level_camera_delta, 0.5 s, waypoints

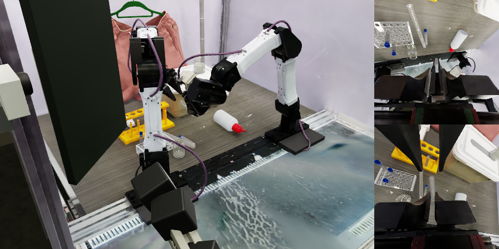R 11 571 1048, -59 47 66, 59 -32 74, 11. L -46 520 1070, 38 92 13, 60 -35 72, 31. Camera 723, 0 52 85, 100 0 0

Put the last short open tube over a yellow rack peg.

R500499500499500499489 L510517502500500500501
